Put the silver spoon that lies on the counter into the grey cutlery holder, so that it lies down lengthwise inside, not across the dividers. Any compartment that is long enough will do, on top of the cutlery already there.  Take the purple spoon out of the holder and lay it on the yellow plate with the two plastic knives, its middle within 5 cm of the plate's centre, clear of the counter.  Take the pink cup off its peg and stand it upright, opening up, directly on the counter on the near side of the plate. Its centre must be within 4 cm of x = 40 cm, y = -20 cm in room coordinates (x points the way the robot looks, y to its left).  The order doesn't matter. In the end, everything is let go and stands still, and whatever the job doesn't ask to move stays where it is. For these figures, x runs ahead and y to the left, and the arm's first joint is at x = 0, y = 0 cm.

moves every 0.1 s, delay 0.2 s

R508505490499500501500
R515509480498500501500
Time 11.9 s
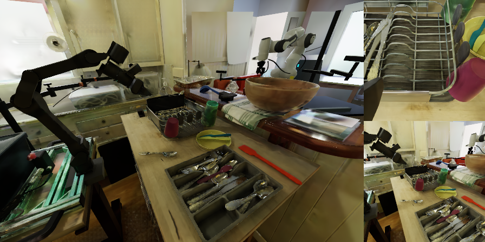C526 R456539410566565538550501413085

R525516467496501502495
R531518460495501502495
R536522453494501503493
R537523452494501503500
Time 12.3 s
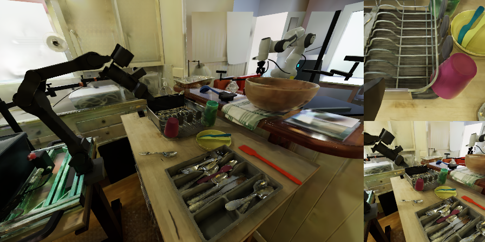C526 R465545398564569534548499412077

R538522451495501503493
R538522451496501502500
R537522451496501502494
R537522451496501502495
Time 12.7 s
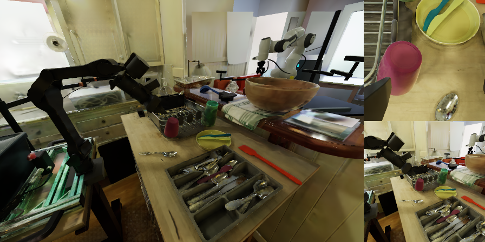C526 R480555378561574528546496412072

R538521452496501502495
R538522451497501502500
R538520451498501502494
R537522452498501502500
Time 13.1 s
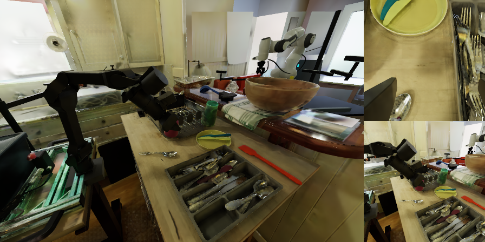C526 R493563361559577524545494411063

R535521455498501502495
R533519458498501502500
R525514468
R518509477
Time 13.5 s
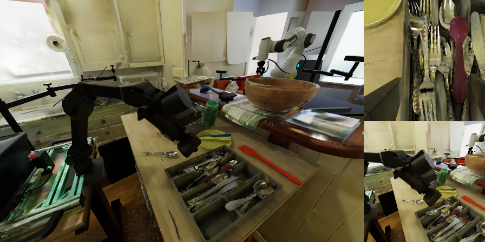C526 R509574340556580521544493410055

R510504489
R503500496
hold
hold
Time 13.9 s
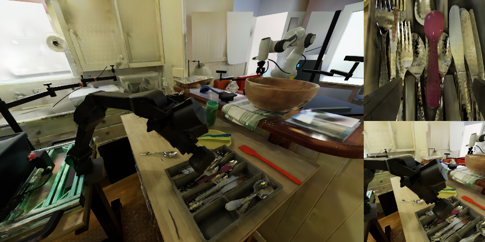C526 R514577334556581521543493410055

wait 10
R509509501500501500487
R517519502500502500487
R525529504501502500485
R528534505501502499490
R521533503502501501492
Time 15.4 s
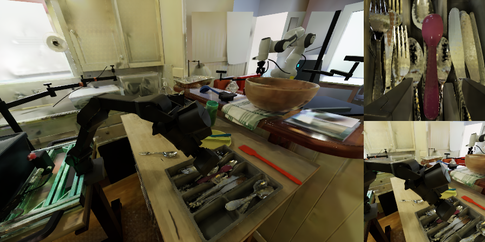C526 R520583336556580520542493410034

R512534503504501504505
R506527503503500504500
R504522502
R502514501
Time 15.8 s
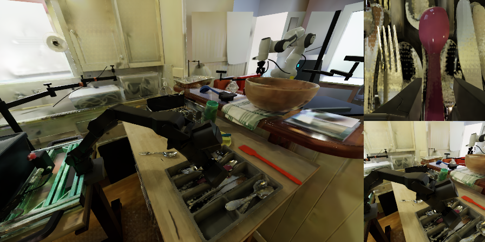C526 R525595337554581522541497409025

R501509501
R500505500500501501476
R500502500500501501476
R500500500500500501488
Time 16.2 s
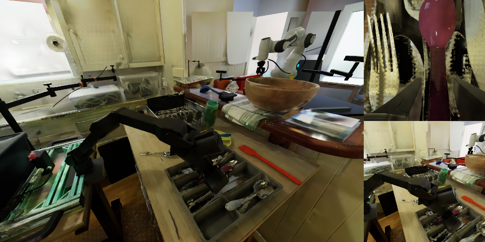C526 R526600337554581523541498409019

R500500501500500500489
R500500501500500500489
R500501500500500500489
R500491500
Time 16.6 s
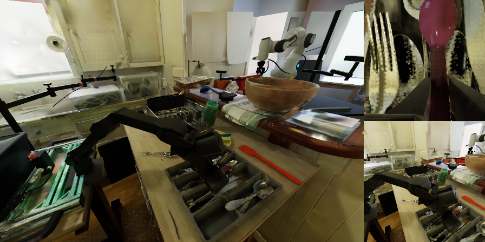C526 R526600337553582522541498409012

R499485501500500498490
R497476500499500497490
R495473501498500497490
R496474501498500497490
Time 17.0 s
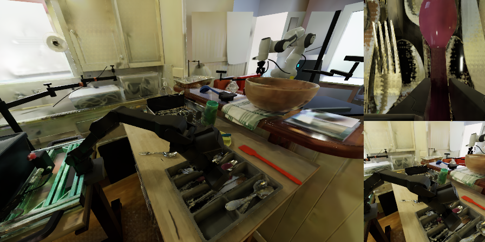C526 R526596337554581522541497409012

R496479501498500497490
R498490500
R499497500
hold
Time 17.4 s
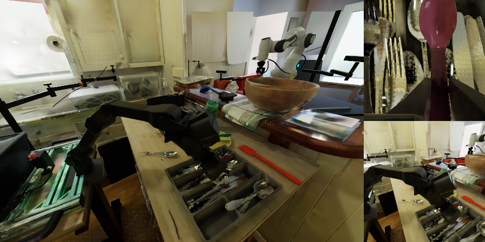C526 R524587338558579520540494409012

hold
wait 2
R502501511500503501490
R505501524501506501490
R508501541503511500490
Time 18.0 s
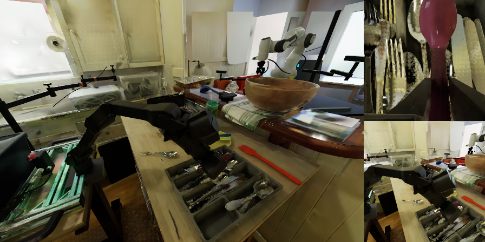C526 R524587338558579520540493409012

R509500550504514500490
R510501556506516500490
R511500558506516499490
R511501556506516497490
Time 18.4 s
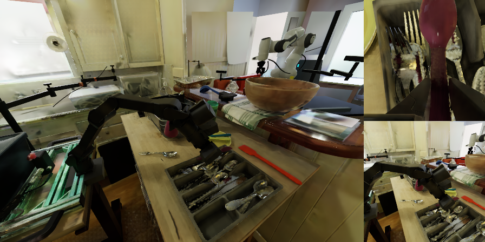C526 R527587355559579513526496403012

R511500555507516496490
R511504553507515497490
R511506550506514498490
R509519533504511501490
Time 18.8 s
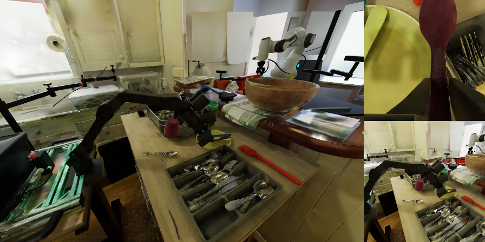C526 R532588380565576504501504400012

R507529520502508505490
R505529508501504505490
R502522504500502502490
R501516501
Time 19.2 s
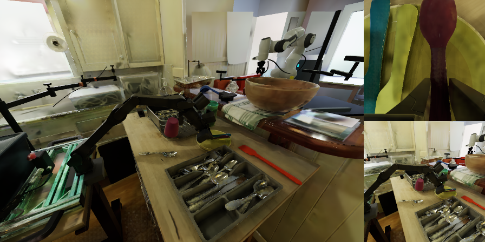C526 R535596389562578499490507401012

R500511501
R500504500500500500516
R500500499500500500516
R500500500500500500515
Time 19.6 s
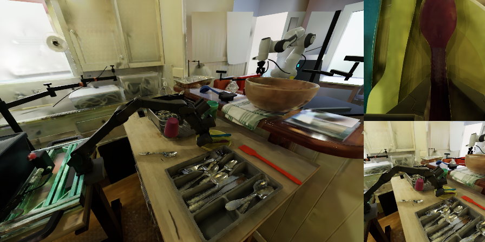C526 R535602390561579498489506401012

hold
hold
hold
hold
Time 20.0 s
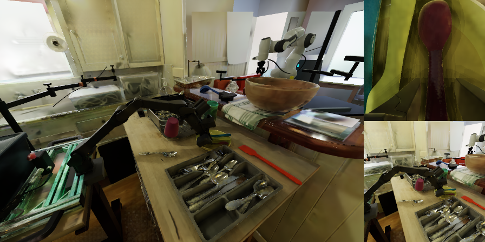C526 R535602390561579498489506401026

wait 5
R496487497500500499500
R491474493500501497500
R478464491
R468460490499499500500
R455461489499499504505
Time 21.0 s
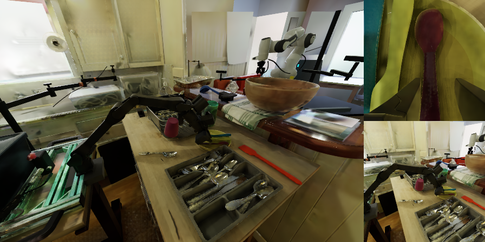C526 R532595389563578498488507401026

R447462488499499507505
R442465488499499508506
R441468487499499509500
R438475487499499509506
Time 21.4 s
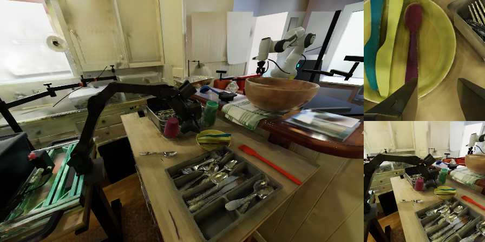C526 R514579384559581497489504401030

R435481487499499508505
R433489488499499508506
R432495487499499509500
R435500488500499508505
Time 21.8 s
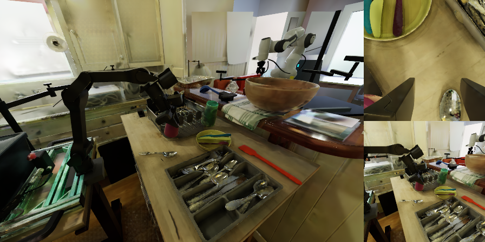C526 R489568378549587497490502401036

R439501490500499507500
R454502493500500506500
R467501494500500504500
R484501497
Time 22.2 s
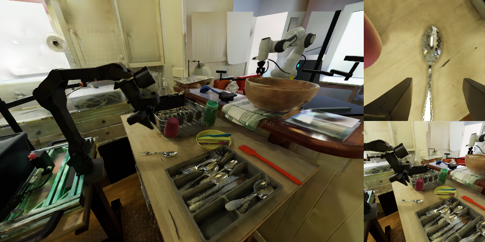C526 R465567374540592497491501400039

R495500499
hold
hold
hold
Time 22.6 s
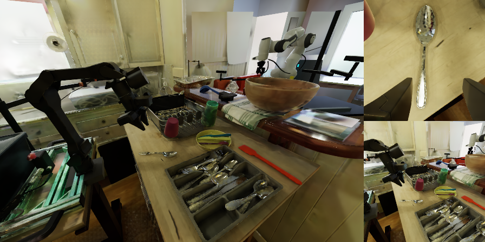C526 R458567372538593497490500400039

R504511501500500499500
R509521502500501498500
R515536503499503497494
R518544503499503497494
R519549502499503497491
R518548502500503497500
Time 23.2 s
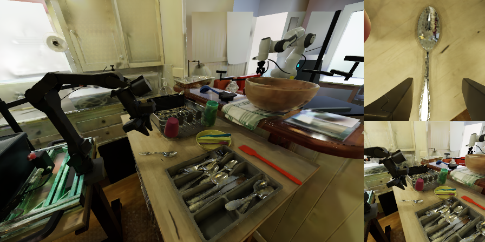C526 R462577373540591496489500401033

R514542501500502498500
R510536500
R506527500
R504521500
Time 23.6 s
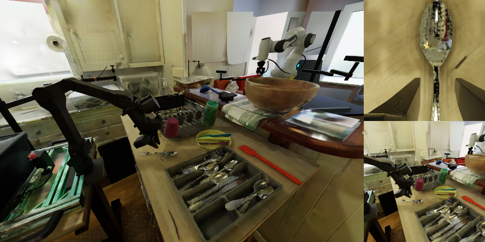C526 R469597374543590494486500401027

R503515499
R501512499
R500506499500501500474
R500502499500501500474
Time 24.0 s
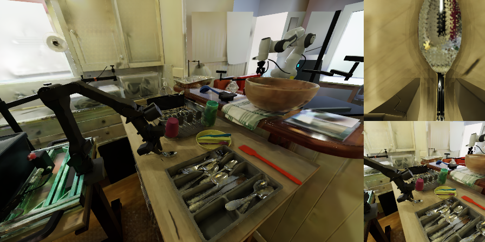C526 R470603374543590494486500401027

R500500500500500500487
R500500500500500499492
R500500500500500500492
R500500500500500500492
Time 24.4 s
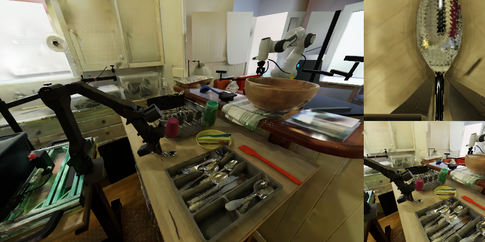C526 R470604374543590494486500401009

R498490500
R496480500
R495469501
R494466501
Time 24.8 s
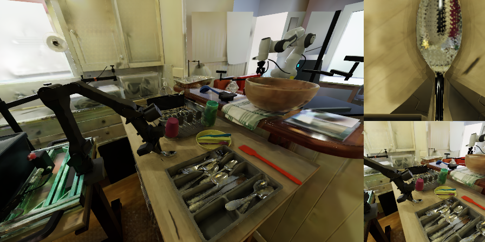C526 R469602374543590494486500401009

R494471501
R496477501
R498488501
R499496500
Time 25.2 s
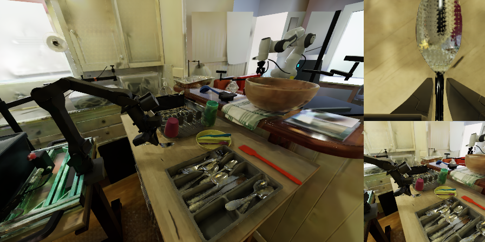C526 R467590374543590494486500401009

hold
hold
hold
hold
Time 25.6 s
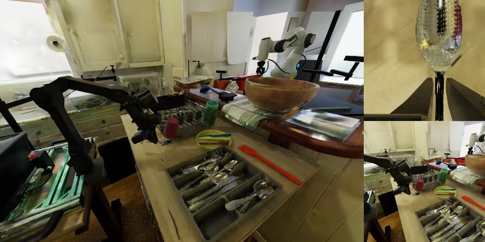C526 R467588374543590494486500401009

R508493493
R516486486500499500492
R531484474499493499492
R540488468499487498492
R549493462500483497492
R551496461500481497492
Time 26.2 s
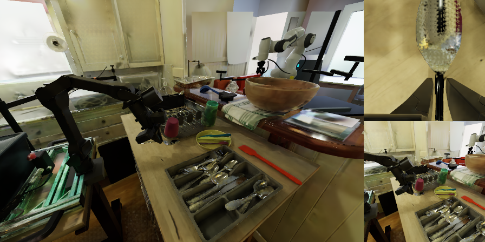C526 R476584367544590496491500400009

R551498461499480495492
R550498462498480494492
R549498463497481492492
R549498463497481491492
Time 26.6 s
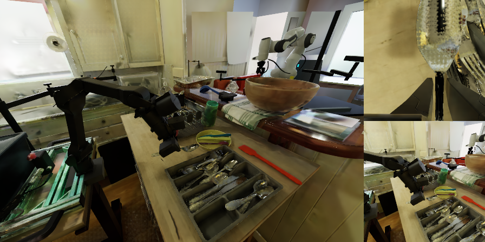C526 R496583351548587509517500402009

R544504468497484493492
R539508472497486495492
R525521483497492499492
R514531492497497503492
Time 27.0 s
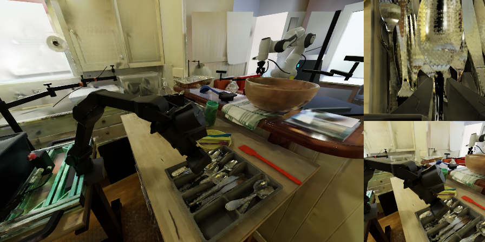C526 R515584338554582519540494409009

R506531498498500504492
R503524498
R501516499
R500511499
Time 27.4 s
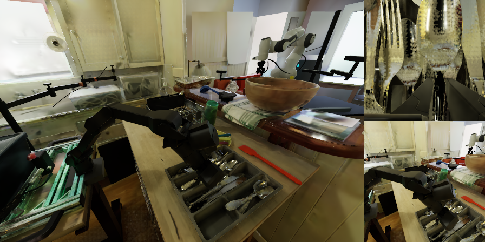C526 R520596335550584519545493411009

R500505500500500500514
R500502500500500500508
R501499500500500500507
R500500500500500500495
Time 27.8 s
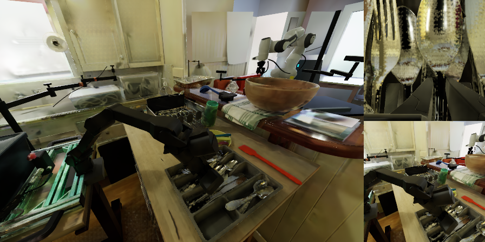C526 R520599334550584519545493411022

R500500500500500500505
hold
hold
hold
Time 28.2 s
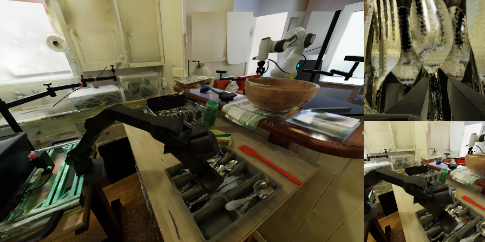C526 R520599334550584519545493411015

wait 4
R497487499
R494474498
R483461503496497492508
R474456510493494486508
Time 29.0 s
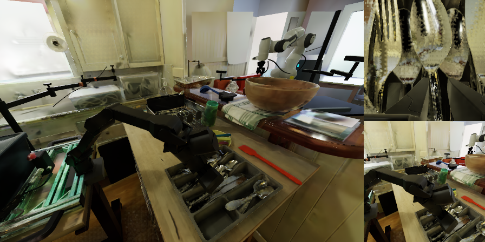C526 R520597334550585519544493411015

R465459521487490477518
R476475517490493483514
R470476523487490479507
R464477529477484475509
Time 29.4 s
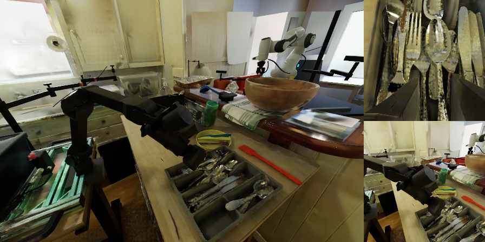C526 R509579340568572514549470418039

R462480535466478470512
R470488534460477473515
R473496531459478476508
R476497529457478476515
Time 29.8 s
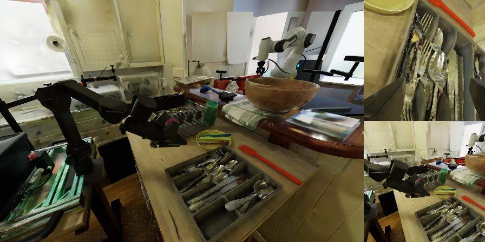C526 R496572351584552512550432446051

R476499530457479477509
R476499531456479477513
R476501532456480477508
R476503532456483477511
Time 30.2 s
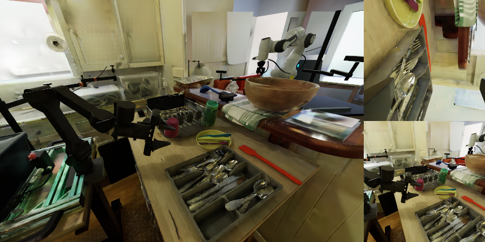C526 R486572363594530517529405509068

R477504533455484476506
R479507533455486476509
R481509533455487475505
R489511537458487477505
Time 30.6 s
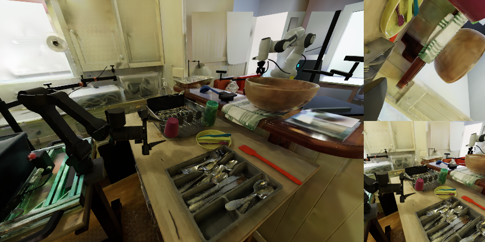C526 R476573377594511531484432572081

R497512538460486478500
R503511533470489484500
R505509525479492488500
R504505513490496494500
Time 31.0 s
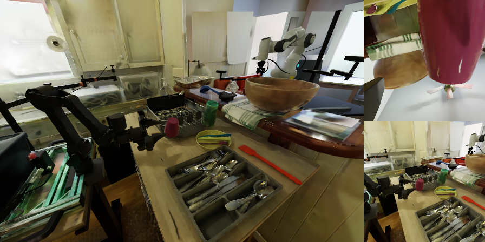C526 R473578390589504545457481588084

R501502504496498498500
hold
hold
hold
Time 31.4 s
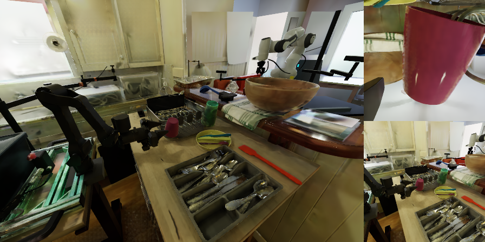C526 R474580395587504549451496587084

hold
R509503505
R517506511499499499500
R521505513499498499500
R521504512499497500500
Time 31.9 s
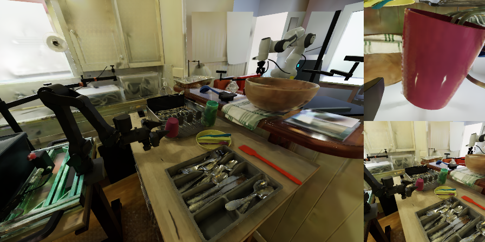C526 R477581397586503550450496587084

R517501509
R512500508
R506499504500499499495
R502498502500499499495
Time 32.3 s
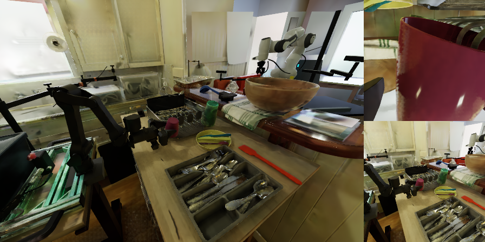C526 R484583400585504552448497586084

R500498501500500499492
R500499500500500500492
R500499500500500500492
R501499500500500500492
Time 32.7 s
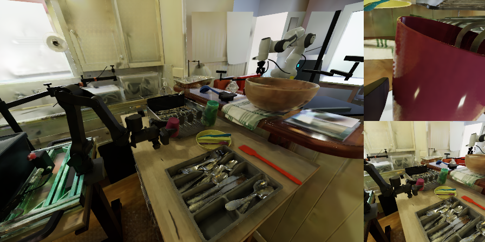C526 R484582401585504552448497585072

R500500500500500500495
R500500500500500500495
R502497498500500500506
R503494495
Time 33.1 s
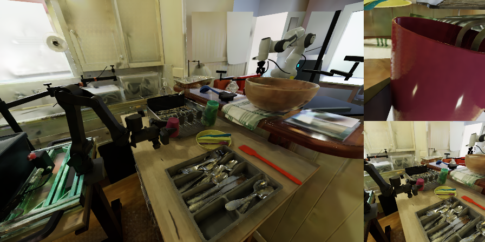C526 R485582401585504552448497585067

R503486494
R503479495
R503471495
R502463496
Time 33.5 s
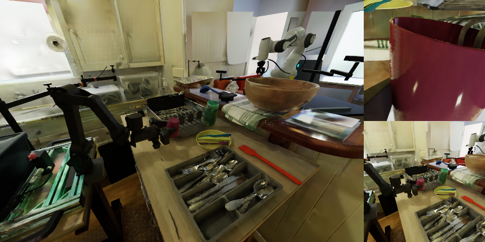C526 R485581400584507553447496585065

R503456493501502497500
R502459494500503498500
R501473495500503501500
R500478496
